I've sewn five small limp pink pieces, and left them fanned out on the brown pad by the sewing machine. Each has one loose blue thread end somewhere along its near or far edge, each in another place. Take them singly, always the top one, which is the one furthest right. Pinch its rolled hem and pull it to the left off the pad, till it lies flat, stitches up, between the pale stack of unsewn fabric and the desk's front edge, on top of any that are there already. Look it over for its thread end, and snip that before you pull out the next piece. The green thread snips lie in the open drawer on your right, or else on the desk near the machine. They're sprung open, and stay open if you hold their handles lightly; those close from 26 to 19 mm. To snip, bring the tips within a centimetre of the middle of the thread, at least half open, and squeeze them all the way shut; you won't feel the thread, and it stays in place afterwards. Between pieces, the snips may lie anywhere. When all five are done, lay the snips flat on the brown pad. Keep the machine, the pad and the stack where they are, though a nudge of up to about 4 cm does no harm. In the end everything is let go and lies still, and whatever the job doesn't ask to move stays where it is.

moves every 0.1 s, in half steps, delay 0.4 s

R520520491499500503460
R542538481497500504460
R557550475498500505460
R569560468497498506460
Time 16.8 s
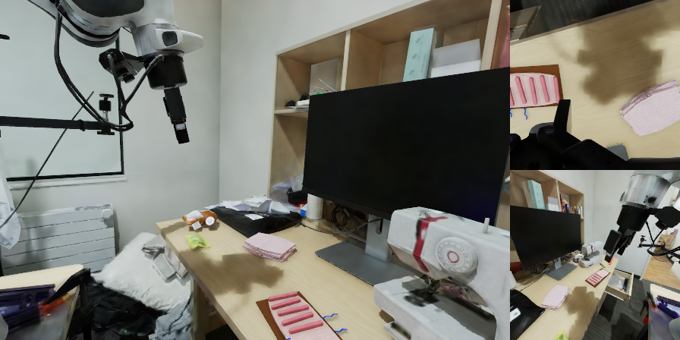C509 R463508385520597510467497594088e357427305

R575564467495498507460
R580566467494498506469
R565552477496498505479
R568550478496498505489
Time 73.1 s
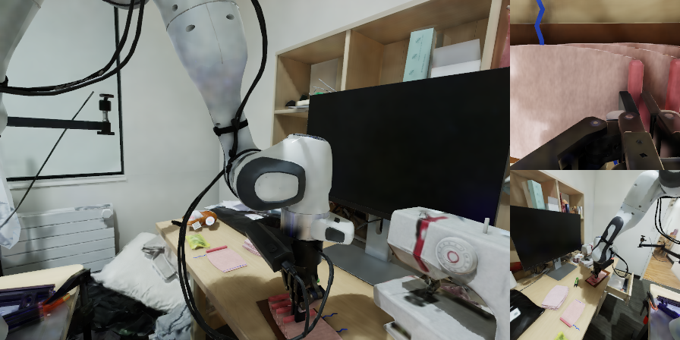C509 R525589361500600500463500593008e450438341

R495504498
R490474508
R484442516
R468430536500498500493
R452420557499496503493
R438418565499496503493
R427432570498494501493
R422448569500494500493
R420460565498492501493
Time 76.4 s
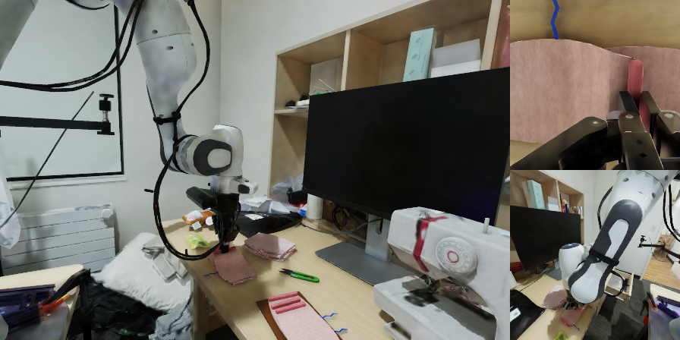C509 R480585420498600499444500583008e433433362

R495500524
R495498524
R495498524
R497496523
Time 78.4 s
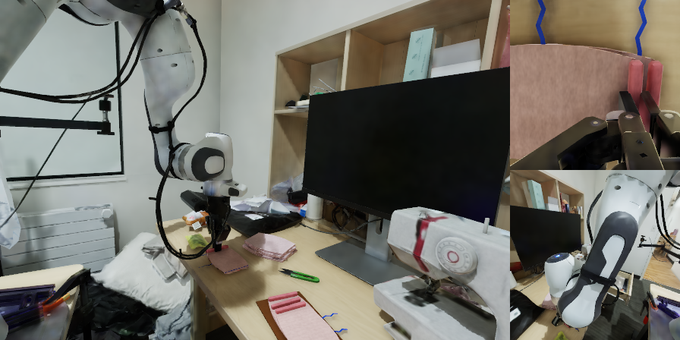C509 R474590431500600500444500583008e433438368

R496498493
R496500493
R496500493
R497500495
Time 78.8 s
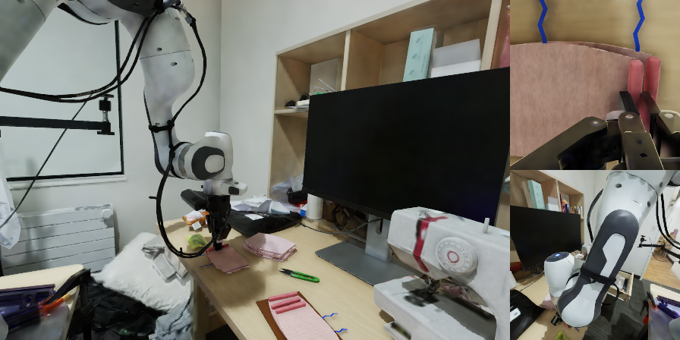C509 R475589432500600501444499583008e433437368

hold
hold
hold
hold
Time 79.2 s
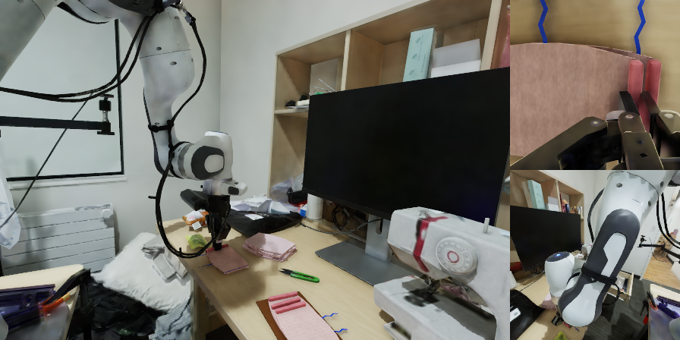C509 R474589431500600501444499583008e433437368

R500500500498498501514
R500500500498498501511
R500500500498498501510
hold
hold
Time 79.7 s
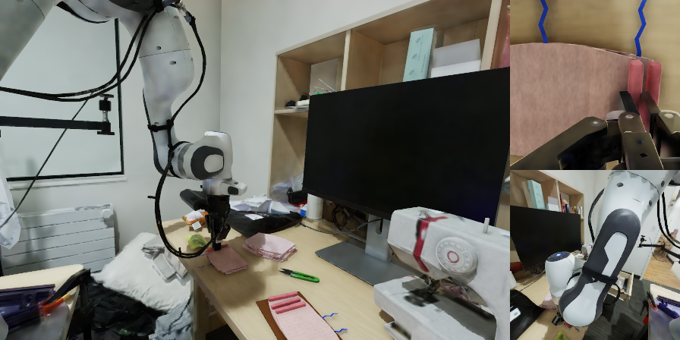C509 R474589431500600500444499583008e432437368

hold
hold
hold
R502500503
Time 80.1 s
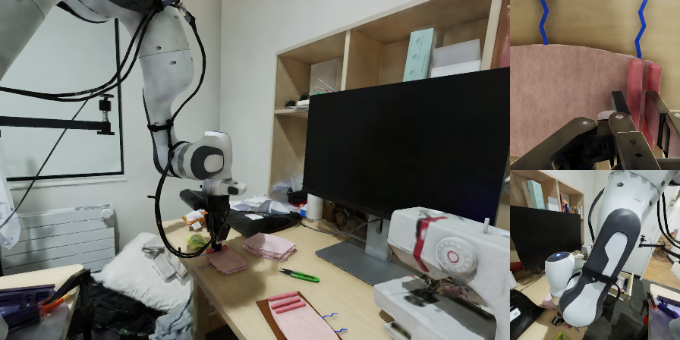C509 R474589431499600500444500583019e432437368

R502500503
R514476497500504500500
R526452490500508500500
R546452479500520500522
R560460471502534499522
R569480464502542499519
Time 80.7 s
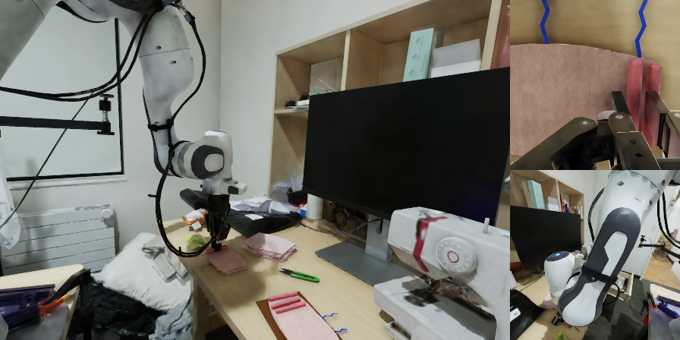C509 R474589431499600500443500582019e432436367

R576496460501548502510
R560506469501540502500
R563508474501540502500
R569512475501544502500
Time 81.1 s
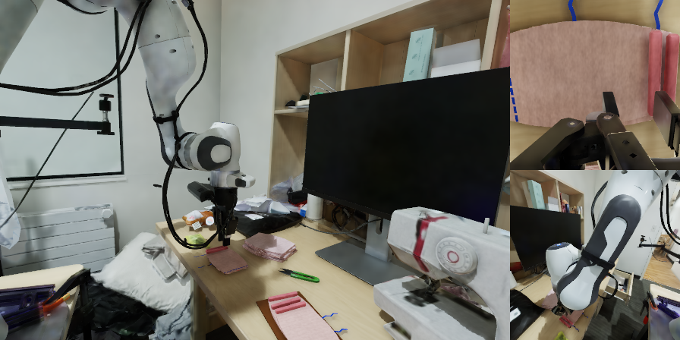C509 R483582427500600500453501588041e432434363

R558516481501538502500
R566520479501540502500
R573522475501544502500
R564522483501538502500
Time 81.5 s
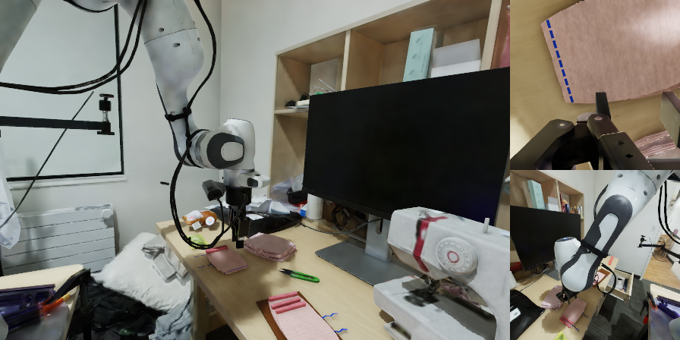C509 R493580420500600500470500596041e434434361

R571522479501540502500
R577522478501544502500
R565522482500538500500
R571522479500540500500
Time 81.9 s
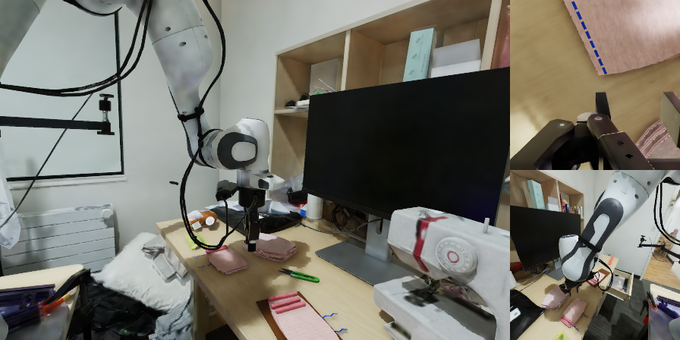C509 R502580416500600500486500599041e437435361

R577524478500542500500
R566522484501538502500
R573524480501540502500
R577524478501542502500
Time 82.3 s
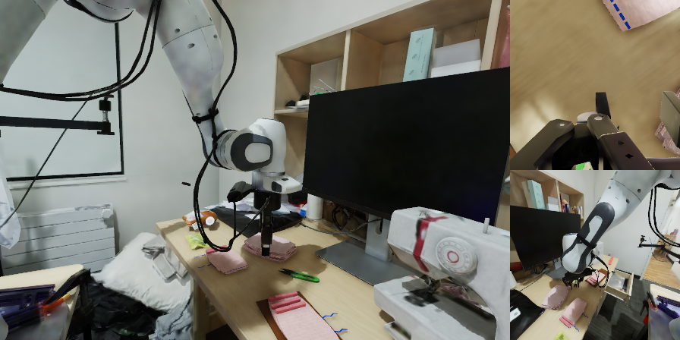C509 R512580411500600500503500600041e440438360

R570524482500538500500
R566530484500538500500
R558534488500536500500
R544534493501530502500
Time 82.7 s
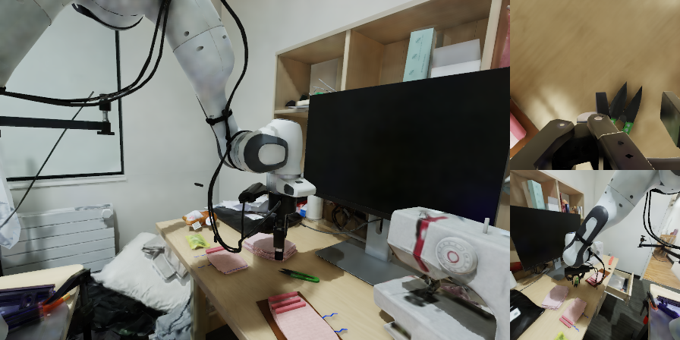C509 R521581406500600500521500598041e444440360

R534542499502522499500
R524546502502514499500
R518548504500510500500
R517546506502508499500
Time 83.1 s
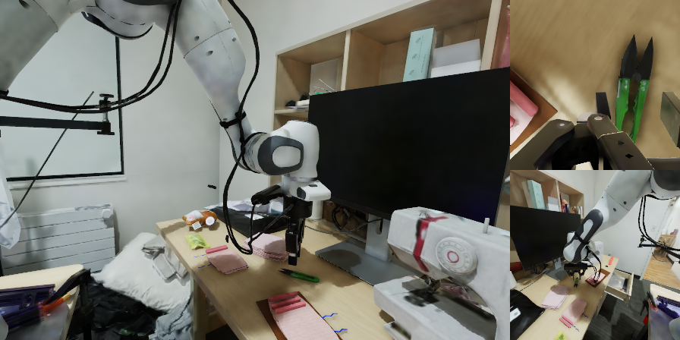C509 R530582402500600499536501593041e447444360

R517542506502508499500
R517540506502508499500
R516536507503506496500
R514534508503506496500
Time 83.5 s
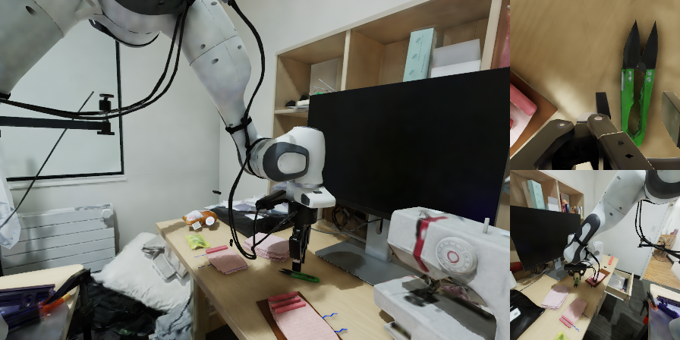C509 R532586401499600499540501592041e450447361

R514534508503506496500
R515530510503506496500
R515526510503506496500
R515522510504506495500
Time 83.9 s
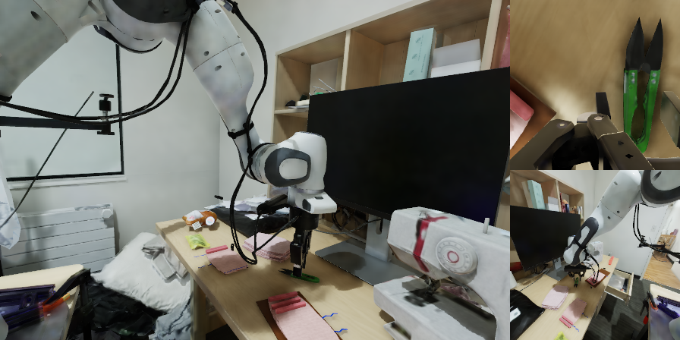C509 R533588401498600499541502591041e451449362

R514522508504506495500
R512520509504506495500
R512520509503506496500
R510520506503504496500
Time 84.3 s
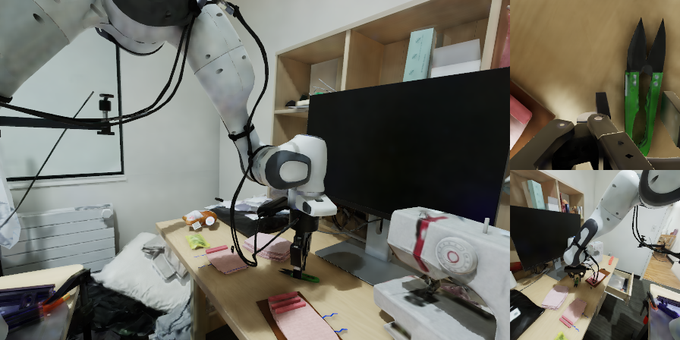C509 R533590401498600498541502591041e452450362

R507514505
R505508504
hold
R501496502
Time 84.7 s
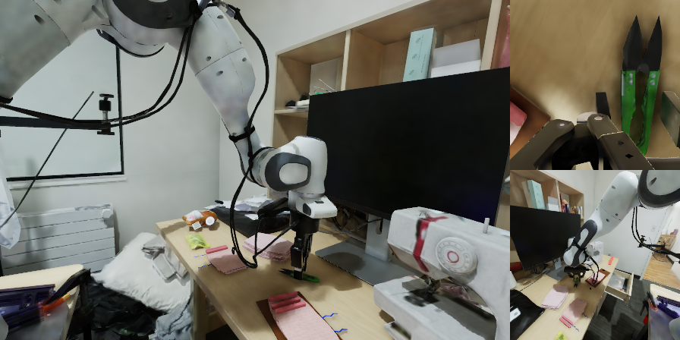C509 R534591401499600500542501591041e452451362

hold
hold
hold
R496498497
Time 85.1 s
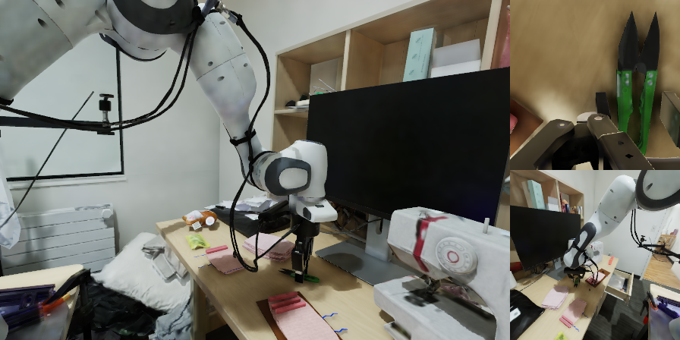C509 R535592402500600501543500590041e453452363

R496498497
R496498497
R496498497
R496498497
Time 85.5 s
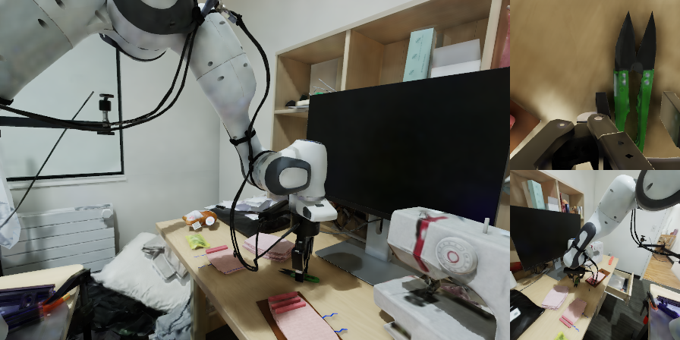C509 R535592402500600500543500590041e453452363

R496500497
R496500497
R496500497
R496500497
R496500497
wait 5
R500496500500500500481
R500496500500500500481
R500496500500500500484
R499498498500500500495
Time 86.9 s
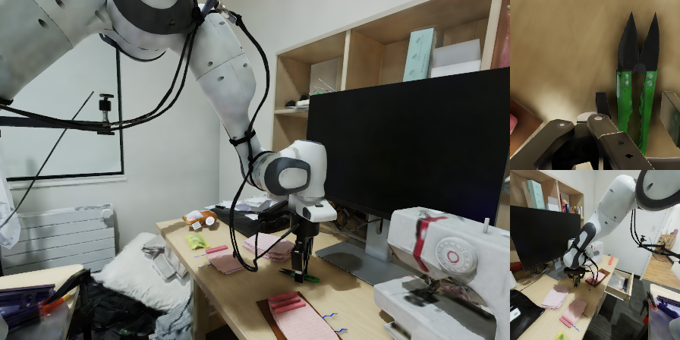C509 R535593402500600500543500590041e453452363

hold
hold
hold
hold
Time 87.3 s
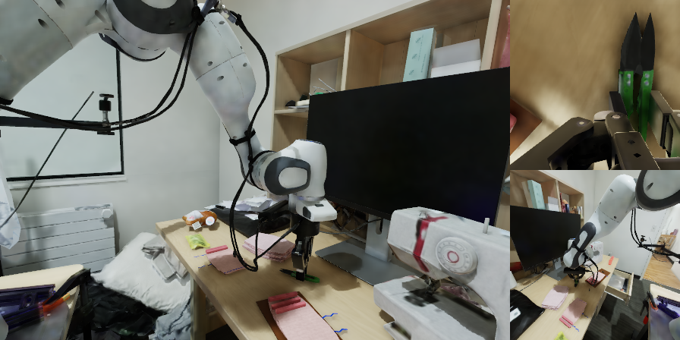C509 R535592402500600500543500590022e452452363

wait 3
R488472500497504499500
R477444499496508497500
R451432498494514494500
R428428494493518492500
R419438490493516492500
R411458488492516490500
R409476484493516488500
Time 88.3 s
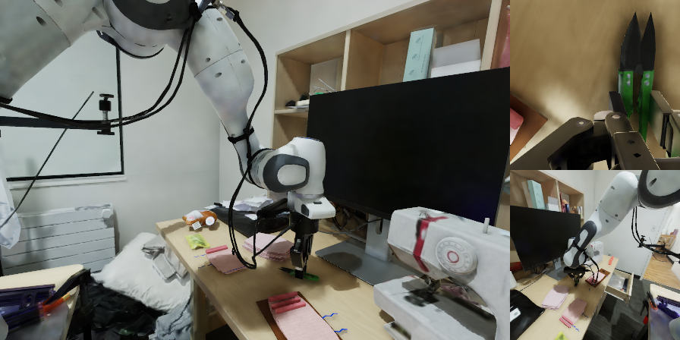C509 R534590402501600500545500589022e450450363

R405488482493518488500
R403494483493518488500
R404492485493516488500
R408490487494516485500
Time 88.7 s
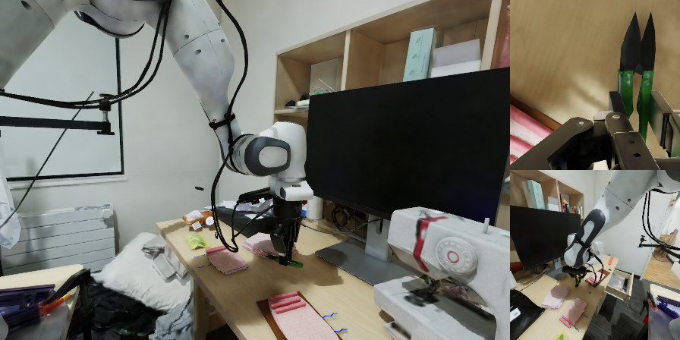C509 R520581401503600496555502584022e440440364

R410486491494516485500
R408486492495516487500
R409486493495516487500
R415490495497516486500
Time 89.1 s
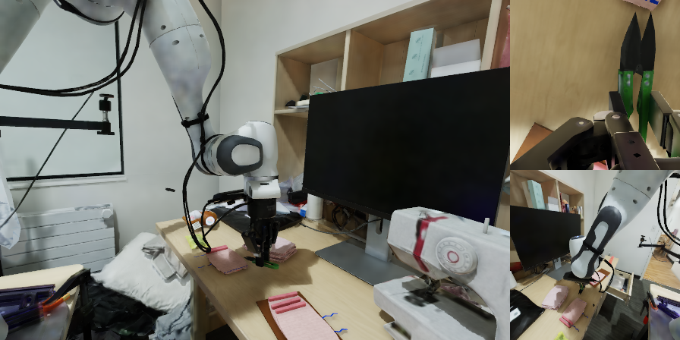C509 R505582398507599490563503578022e431434364

R424494499498516488500
R436496501499514489500
R455496505499510489500
R475504512501506490500
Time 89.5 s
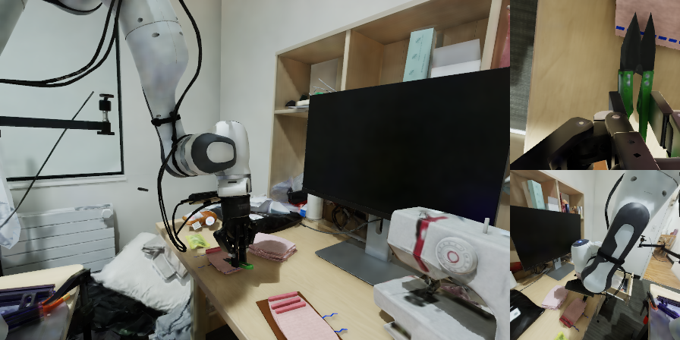C509 R492582396510598485569504572022e423430365

R488510516503502494500
R498514517503500494500
R505514518502498495500
R507518521502498495500
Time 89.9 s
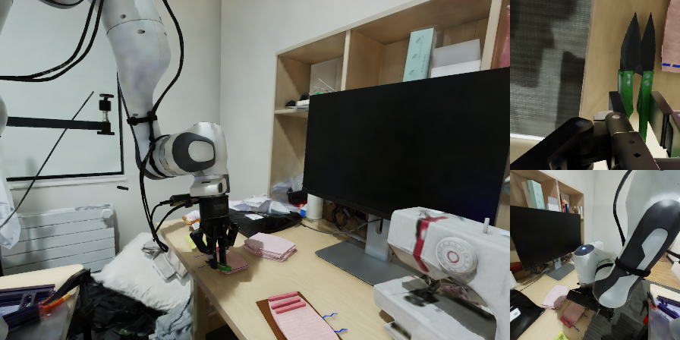C509 R480583395512598482575503566022e417428365

R506522524502496495500
R506524524502496495500
R507524521502496495500
R511522519
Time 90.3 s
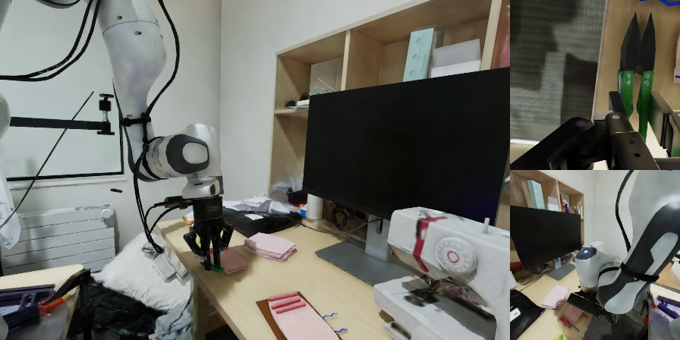C509 R477584395512598482576502565022e416428366

R513518520
R513514520
R513512520
R514510522
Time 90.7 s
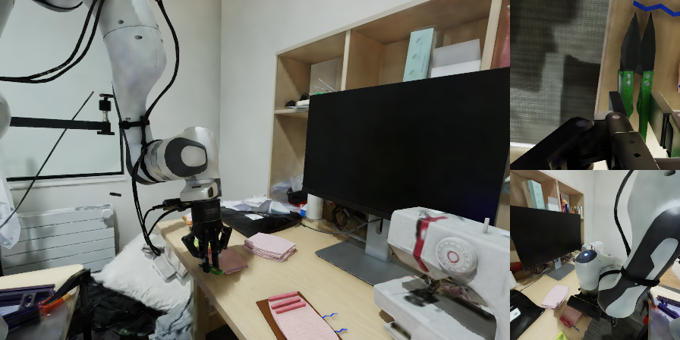C509 R476586395513598482576502565022e416429367

R514510522
R514508522
R514508517
R512506514
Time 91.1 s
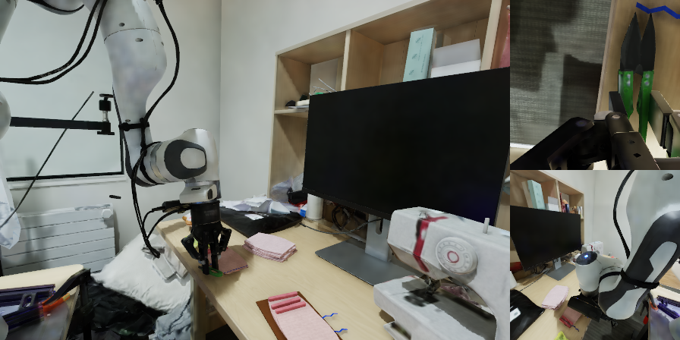C509 R476587395513597482576502565022e416429368

R511504508
R507502505
R504500500
hold
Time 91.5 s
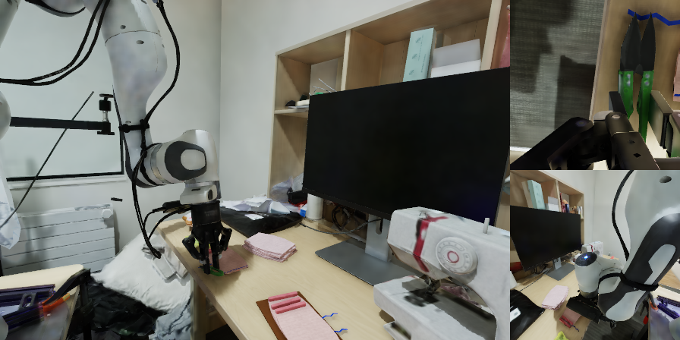C509 R477588397515597483575500566022e416430369

hold
hold
hold
hold
